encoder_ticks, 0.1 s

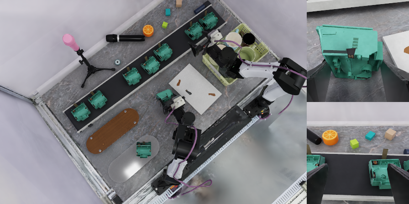R joints 21 89 38 50 20 -1, 439 -202 198, 100 1 -3, 1 -100 1, 82. L joints -54 116 26 78 -45 -8, 317 66 45, 98 -15 -16, -15 -99 -2, 65. Camera 138 300 1402, 15 -12 -98, -62 -78 0
2283,3064,2476,2619,2278,2037,82,1434,3371,2338,2933,1538,1956,65

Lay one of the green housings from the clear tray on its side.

2283,3064,2476,2619,2278,2037,83,1436,3375,2337,2947,1546,1960,83
